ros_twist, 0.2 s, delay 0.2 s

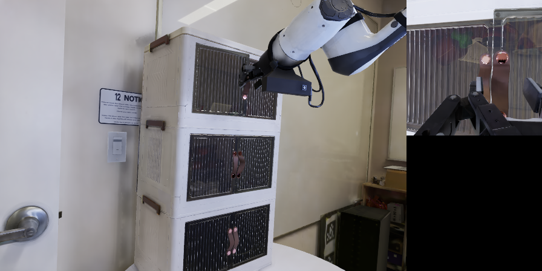R 724 2 680, 91 -27 -31, 29 96 0, 52. Camera 153 569 540, 82 -57 -3, -57 -82 5

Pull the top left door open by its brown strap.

twist: {linear: {x: 0.003, y: 0.001, z: -0.002}, angular: {x: 0.01, y: 0.00, z: 0.01}}
gripper: {position: 0.048}
